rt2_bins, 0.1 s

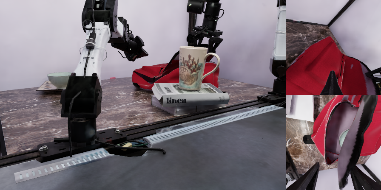R 254 -220 182, 22 -1 -97, 97 13 22, 71. L 473 -63 158, 23 -91 -34, -55 -41 73, 0. Camera -552 563 269, 83 -49 -25, -51 -86 -1

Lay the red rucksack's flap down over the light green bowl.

0 124 127 121 127 130 128 58 132 118 129 125 140 130 255
